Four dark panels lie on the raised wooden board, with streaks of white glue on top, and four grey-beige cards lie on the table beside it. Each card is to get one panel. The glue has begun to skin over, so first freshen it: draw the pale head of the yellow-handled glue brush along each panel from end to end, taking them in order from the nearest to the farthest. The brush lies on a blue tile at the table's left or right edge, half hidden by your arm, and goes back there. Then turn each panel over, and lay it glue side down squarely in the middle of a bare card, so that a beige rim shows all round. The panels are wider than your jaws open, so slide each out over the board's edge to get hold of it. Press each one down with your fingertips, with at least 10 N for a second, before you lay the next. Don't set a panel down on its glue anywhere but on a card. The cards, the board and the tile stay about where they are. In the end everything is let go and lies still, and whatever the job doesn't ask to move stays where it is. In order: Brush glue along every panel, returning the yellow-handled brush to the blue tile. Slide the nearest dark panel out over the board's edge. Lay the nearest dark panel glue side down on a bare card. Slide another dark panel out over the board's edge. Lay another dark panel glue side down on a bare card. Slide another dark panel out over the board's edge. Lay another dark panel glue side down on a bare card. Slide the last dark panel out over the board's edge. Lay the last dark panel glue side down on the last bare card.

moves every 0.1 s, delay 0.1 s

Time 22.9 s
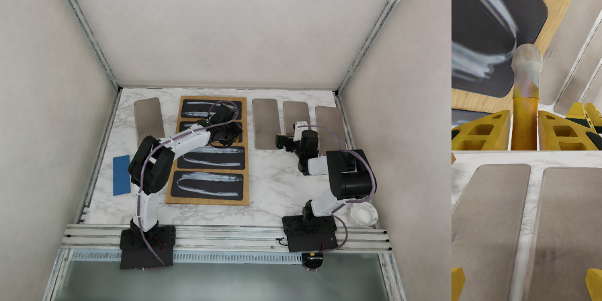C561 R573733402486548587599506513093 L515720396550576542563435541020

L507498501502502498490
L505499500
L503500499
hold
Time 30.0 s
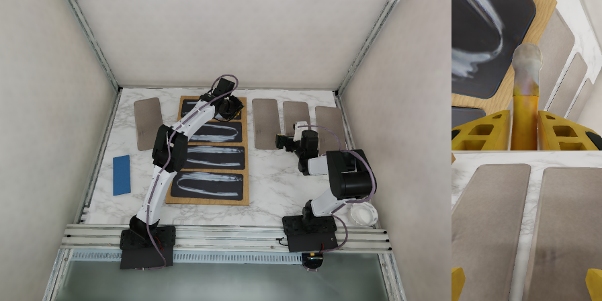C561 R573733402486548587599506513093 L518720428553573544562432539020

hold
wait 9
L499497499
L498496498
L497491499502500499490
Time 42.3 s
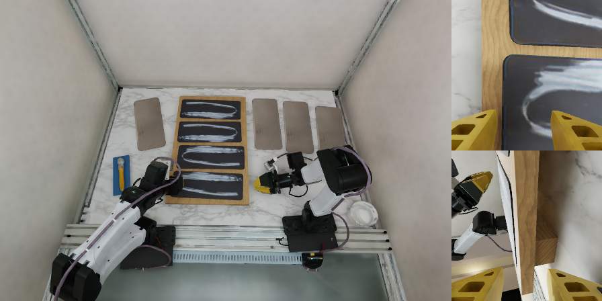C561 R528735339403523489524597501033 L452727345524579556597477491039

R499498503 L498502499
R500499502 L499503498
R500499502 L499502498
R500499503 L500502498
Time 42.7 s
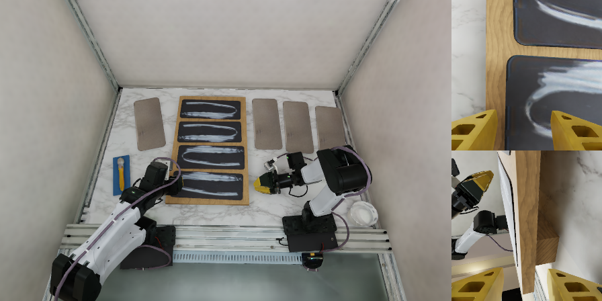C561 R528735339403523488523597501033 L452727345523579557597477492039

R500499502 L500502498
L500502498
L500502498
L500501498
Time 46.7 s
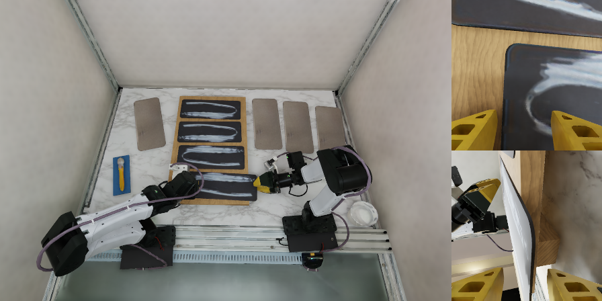C561 R528735339403523488523597502033 L466730343520579557598479494040

L499479504500503499500
L502481506501502498500
L503487504501503499500
L503489504
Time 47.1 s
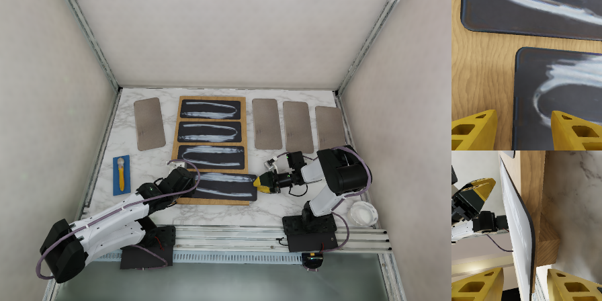C561 R528735339403523488523597502033 L464727343520581555598479494040

L504489504502502498500
L504488505502502498500
L504488505502502498500
L504490505
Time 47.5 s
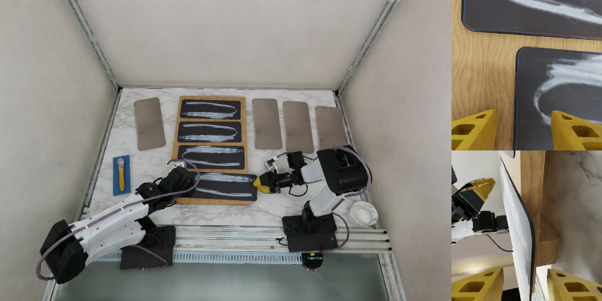C561 R528735339403523488523597502033 L464727343521581555598479494040

L503493503
L501497501
hold
hold
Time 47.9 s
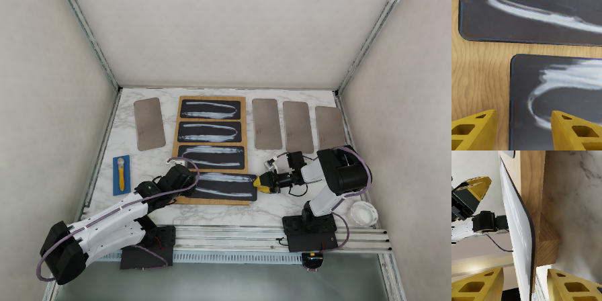C561 R528735339403523488523597502033 L465725344523580556597478492040

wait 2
R499500501
hold
R498500502
R498500502
R497500502
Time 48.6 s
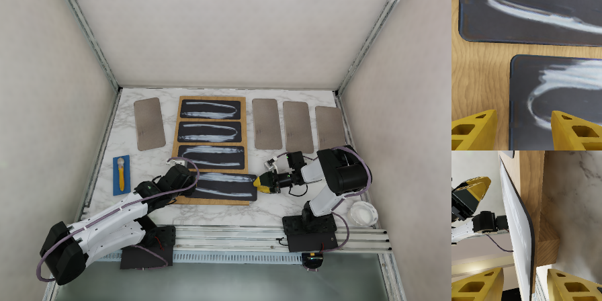C561 R528735339403523488523597501033 L465724344523580556597478492040

R496500501
R497501501
R498501501
R498501502
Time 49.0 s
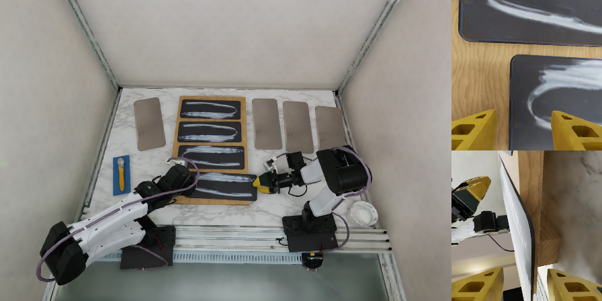C561 R528735339403523488523597500033 L465724344523580556597478492040

R498501502
R498501502
R499501502
R500502501
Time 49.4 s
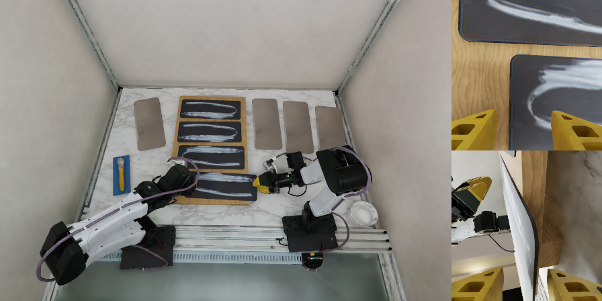C561 R527734339403522488522597501033 L465724344523580556597478492040

R500502501
R500502500
R500502500
R500502500
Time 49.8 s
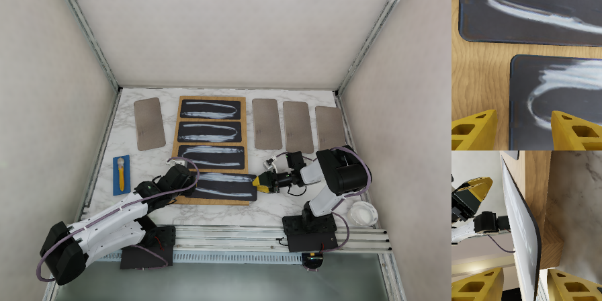C561 R527734340403522488522597502033 L465724344523580556597478492040

R500502500
hold
hold
L498502498499501501500
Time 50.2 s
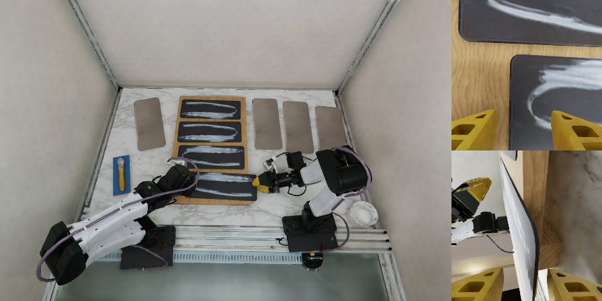C561 R527735340403523489523597502033 L465724344523580556597478492040

R501501499 L496503496498503501500
R500499499498500500468 L489501497498505501500
R500498499497500499468 L483499497498507501500
R500494499496500499488 L476494502499507501500
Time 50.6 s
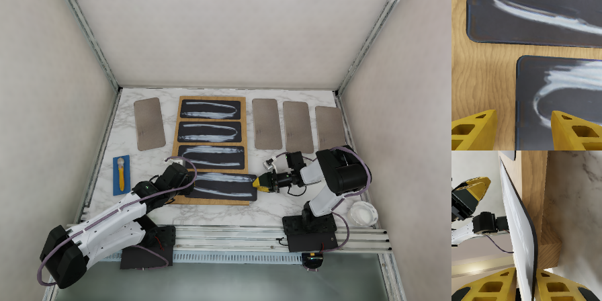C561 R527735340403523488523597501009 L462724345523580556597477492040

R500491500496501498500 L473491506500508500500
R499480500496501497500 L476489514502507500500
R499473500494501497500 L482487520504507499500
R498461500494501497497 L493491524504507499500
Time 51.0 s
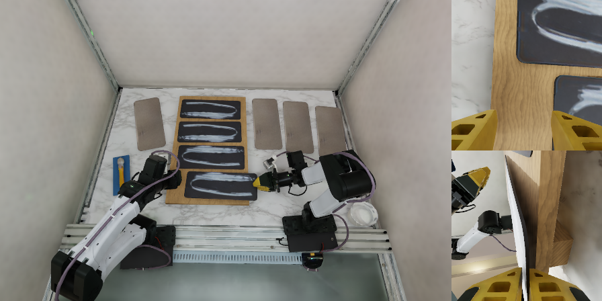C561 R527730339403522488522598501004 L450720349521579558597477497040

R498456500493501496498 L498493529504506499500
R500450501497502496498 L504496534503506499500
R502448503501504495499 L505495538504504499500
R510453506512507497499 L506493540506503498500
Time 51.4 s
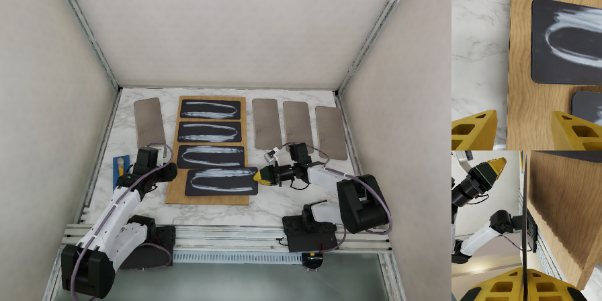C561 R526717340403523489523597504002 L446720356520580556597478497040

R518459509521510497499 L505494540506502498500
R530472513531514498499 L506493539507501498500
R537479519540517498499 L508494538506500499500
R541481521547519497499 L513496534506500499500
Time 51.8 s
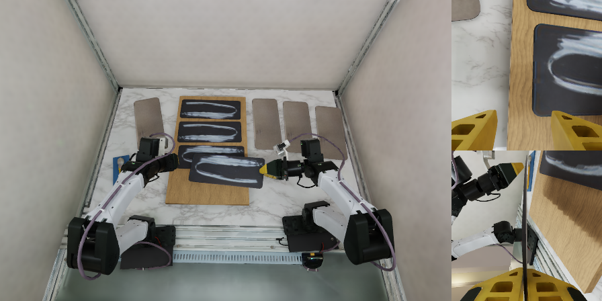C561 R532705344403525507526594523002 L446721366520581555597478498040

R542484518550518496499 L516498531506500499500
R544489517548519490499 L519502526505500499500
R544489519548519485499 L520506522504500499500
R545487520546520478499 L517511517503499500500
